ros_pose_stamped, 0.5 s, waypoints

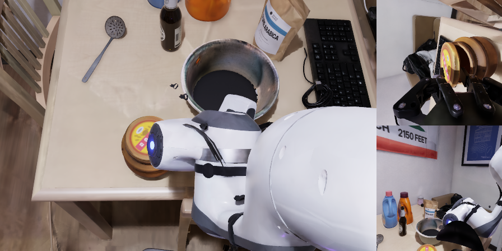R 414 -20 153, 29 -82 -50, -16 47 -87, 37. Camera 100 213 853, 43 -1 -90, 8 -100 4
pose: {position: {x: 0.4140, y: -0.0198, z: 0.1527}, orientation: {x: -0.143, y: 0.854, z: -0.493, w: 0.085}}
gripper: {position: 0.0365}

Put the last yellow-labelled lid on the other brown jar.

pose: {position: {x: 0.4051, y: 0.0030, z: 0.1496}, orientation: {x: -0.145, y: 0.855, z: -0.491, w: 0.083}}
gripper: {position: 0.0359}
